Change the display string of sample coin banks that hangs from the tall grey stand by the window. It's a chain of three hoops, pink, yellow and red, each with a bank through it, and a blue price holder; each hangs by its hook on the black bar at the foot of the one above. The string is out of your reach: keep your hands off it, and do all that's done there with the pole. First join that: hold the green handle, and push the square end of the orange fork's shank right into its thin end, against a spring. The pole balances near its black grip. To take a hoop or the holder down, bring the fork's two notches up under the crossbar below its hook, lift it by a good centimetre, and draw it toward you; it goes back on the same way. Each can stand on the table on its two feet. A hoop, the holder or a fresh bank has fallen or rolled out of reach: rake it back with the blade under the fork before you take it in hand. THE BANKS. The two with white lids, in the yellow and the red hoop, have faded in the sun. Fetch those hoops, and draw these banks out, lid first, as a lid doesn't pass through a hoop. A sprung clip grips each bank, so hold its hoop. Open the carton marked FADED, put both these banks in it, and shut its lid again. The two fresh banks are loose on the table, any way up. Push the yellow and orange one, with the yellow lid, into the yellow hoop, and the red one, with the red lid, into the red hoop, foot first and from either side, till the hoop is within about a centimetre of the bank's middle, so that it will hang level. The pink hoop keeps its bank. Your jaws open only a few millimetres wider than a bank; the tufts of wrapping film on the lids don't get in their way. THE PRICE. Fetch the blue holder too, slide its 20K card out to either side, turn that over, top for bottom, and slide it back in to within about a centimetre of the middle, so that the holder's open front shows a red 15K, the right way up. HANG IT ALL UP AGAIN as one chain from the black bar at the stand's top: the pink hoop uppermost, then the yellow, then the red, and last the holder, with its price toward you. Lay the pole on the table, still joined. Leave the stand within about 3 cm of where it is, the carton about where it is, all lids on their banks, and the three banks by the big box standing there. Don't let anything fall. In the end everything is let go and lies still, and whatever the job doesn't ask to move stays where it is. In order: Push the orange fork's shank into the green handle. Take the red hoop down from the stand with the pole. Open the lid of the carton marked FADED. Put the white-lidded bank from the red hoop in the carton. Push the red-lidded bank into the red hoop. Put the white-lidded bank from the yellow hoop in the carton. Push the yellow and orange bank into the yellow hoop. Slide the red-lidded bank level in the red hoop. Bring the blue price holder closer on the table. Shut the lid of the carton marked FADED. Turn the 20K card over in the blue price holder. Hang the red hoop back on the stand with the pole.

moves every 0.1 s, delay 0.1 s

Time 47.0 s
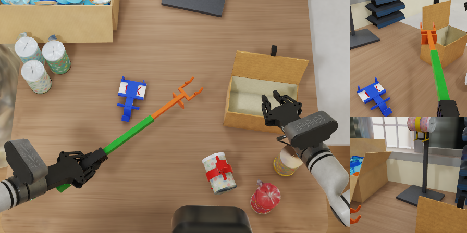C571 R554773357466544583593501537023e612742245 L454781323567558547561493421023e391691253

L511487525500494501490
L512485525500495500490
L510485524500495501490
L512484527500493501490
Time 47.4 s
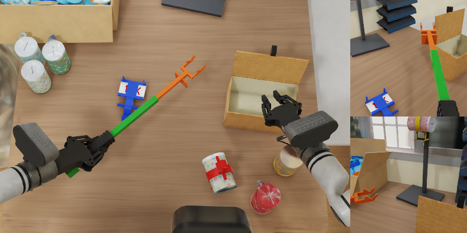C571 R554773357466544583593501537023e612742245 L458777332562559552568492427023e392689256

L511486521501496501490e501498508
L511487521501496501490
L513486524501494502490
L513487518501496500490
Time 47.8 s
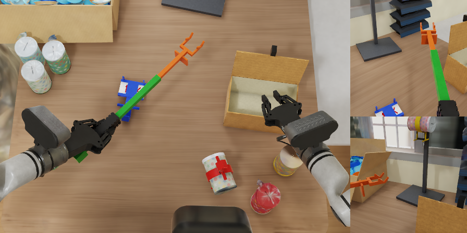C571 R554773357466544583593501537023e612742245 L463771342557559557574493433023e393687261

L511487517501496501490
L512485522500494501490
L518479525501494501490
L516480525501493502490
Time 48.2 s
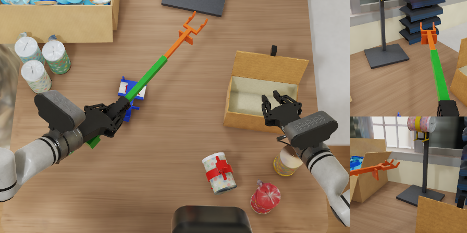C571 R554773357466544583593501537023e612742245 L469766349552560561579493439023e395685268

L516480523501493502490
L517480522502494501490
L517480520502494501490
L518480518501493501490
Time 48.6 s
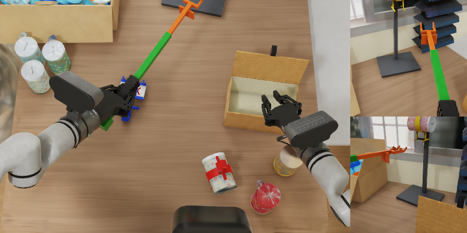C571 R554773357466544583593501537023e612742245 L475759358544560567585495448023e399682277

L518479517501493501490
L518479516501493502490
L518478516502493502490
L520477515502493501490
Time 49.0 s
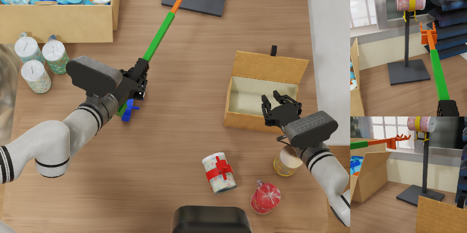C571 R554773357466544583593501537023e612742245 L482750365534560572591497459023e408679289

L520476515502492501490
L521474516502491502490
L524472521502491502490
L527471526502491502490
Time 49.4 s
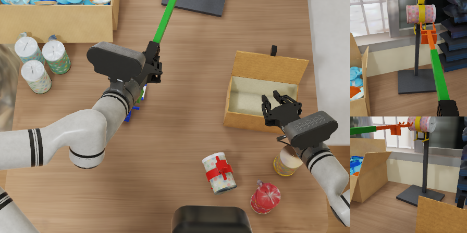C571 R554773357466544583593501537023e612742245 L488742371524560576596499471023e418677297

L520480524502494501490
L514491518
L505498515
L503497513
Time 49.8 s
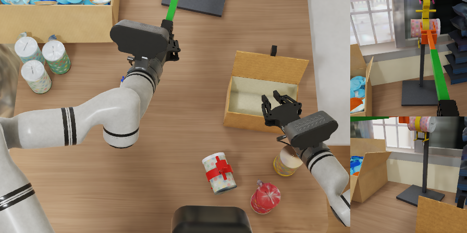C571 R554773357466544583593501537023e612742245 L494738379519560578597500476023e428676303

L502497508
L501497507
L502497508
L501497509
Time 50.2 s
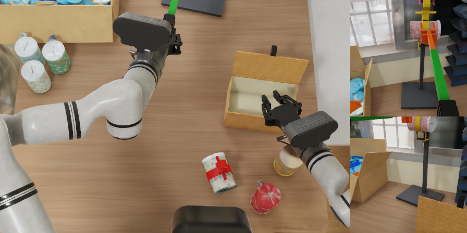C571 R554773357466544583593501537023e612742245 L495737382519560578597500476023e429676304

L501498509
L501498509
L501497507
L501497503
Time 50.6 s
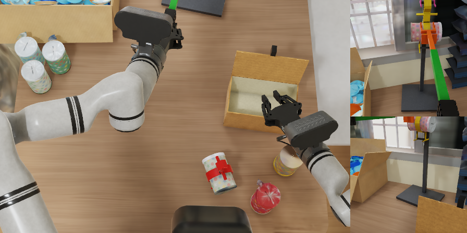C571 R554773357466544583593501537023e612742245 L496738384520560578597500476023e430677305

L500497502
L500498502
L499498502
L499497502
L499497502
L499498501
hold
